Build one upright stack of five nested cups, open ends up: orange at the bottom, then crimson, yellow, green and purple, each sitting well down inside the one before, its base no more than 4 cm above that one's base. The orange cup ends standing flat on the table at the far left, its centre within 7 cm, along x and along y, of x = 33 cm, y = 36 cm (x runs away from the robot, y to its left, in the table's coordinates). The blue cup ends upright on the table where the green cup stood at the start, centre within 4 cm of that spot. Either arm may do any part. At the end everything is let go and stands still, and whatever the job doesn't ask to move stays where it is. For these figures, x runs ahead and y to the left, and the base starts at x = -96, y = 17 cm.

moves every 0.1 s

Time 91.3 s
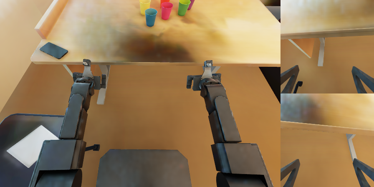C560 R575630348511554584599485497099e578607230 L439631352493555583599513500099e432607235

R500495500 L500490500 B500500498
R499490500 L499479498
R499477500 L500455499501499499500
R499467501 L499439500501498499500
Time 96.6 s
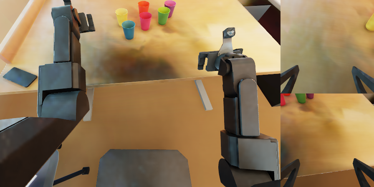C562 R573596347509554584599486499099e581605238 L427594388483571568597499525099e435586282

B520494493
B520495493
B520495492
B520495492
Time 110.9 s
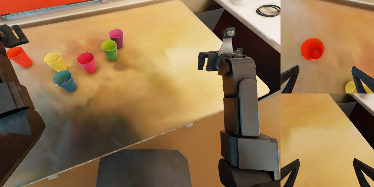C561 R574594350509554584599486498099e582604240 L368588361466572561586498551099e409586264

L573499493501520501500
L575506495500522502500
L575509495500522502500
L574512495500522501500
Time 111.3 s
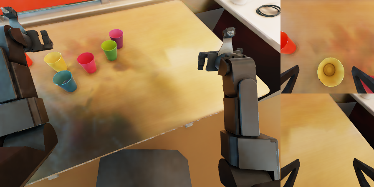C561 R574594350509554584599486498099e582604240 L393589360482571568596499527099e415593258

L575513495500521501500
L574514494500520501500
L569513494500517500500e511509491
L561513494499514500500e510507494
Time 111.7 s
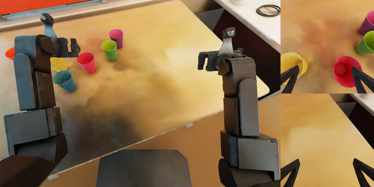C561 R574594350509554584599486498099e582604240 L424594359501571571600499499099e421597255

L545510495499510501500
L534507496500507500500
L518506496500504501500
L506506496
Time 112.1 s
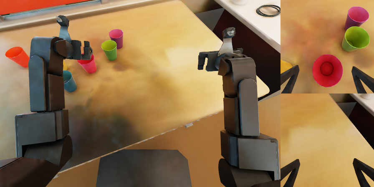C561 R574594350509554584599486498099e582604240 L435595358507570571600498492099e424599254

L501505496
L502505496
L501505496
L502505496
L501504497
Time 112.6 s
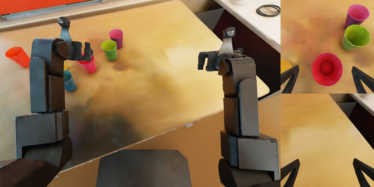C561 R574594350509554584599486498099e582604240 L435596358507571570600499491099e424599254

hold
hold
hold
L501509503
L502517507
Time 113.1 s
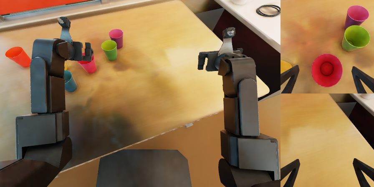C561 R574594350509554584599486498099e582604240 L435596358506569572600500491099e424599253

L502529505
L501539501497500499500
L502537498496500499500
L502529498496500499500
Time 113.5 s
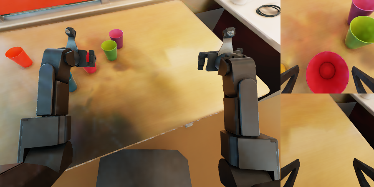C561 R574594350509554584599486498099e582604240 L435607359506570571600500491099e425600251

L502515500
L502508500
L502506500499500499495
L502505500499500499495
